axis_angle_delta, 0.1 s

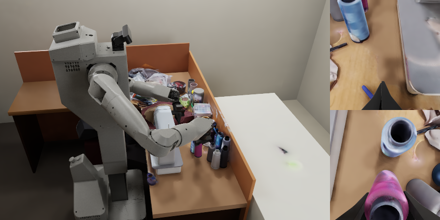R 534 -200 137, -7 35 -93, 98 21 1, 42. L 464 67 102, -1 -84 -54, -100 1 2, 0. Camera 115 -1531 1334, 13 82 -56, 99 -15 0

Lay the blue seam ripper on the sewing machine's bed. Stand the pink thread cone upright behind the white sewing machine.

right position: -0.2 -0.5 -0.3; rotation: 0.23 -0.90 -0.37 0.2; gripper: 3.8
left position: 0.0 0.0 0.0
